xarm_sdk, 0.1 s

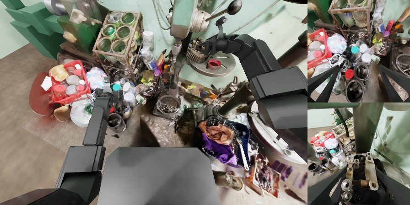R 768 -228 609, 68 60 -43, 66 -75 1, 63. L 599 282 413, 82 11 -56, 4 -99 -15, 99. Base. Camera 220 25 935, 50 0 -87, 1 -100 0
right.set_servo_cartesian([768.0, -228.0, 608.8, 178.8, -64.7, 42.5])
right.set_gripper_position(533)
left.set_servo_cartesian([599.4, 282.3, 413.2, -165.3, -54.9, -9.9])
left.set_gripper_position(840)
base.move(0.0, 0.0, 0.0)

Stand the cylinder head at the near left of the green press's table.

right.set_servo_cartesian([768.2, -222.5, 608.1, 179.5, -65.0, 42.1])
right.set_gripper_position(185)
